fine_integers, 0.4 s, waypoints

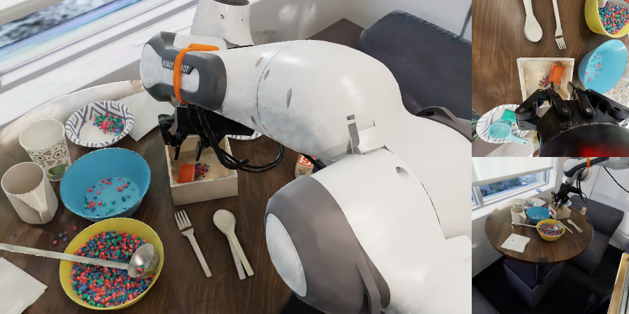R 701 -138 79, 12 24 -96, 46 85 27, 39. Camera 130 184 787, 53 -41 -74, -63 -78 -2
70091,-13774,7947,7474,29645,4102,3940

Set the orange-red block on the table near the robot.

70297,-13185,4743,7313,29637,4040,3979
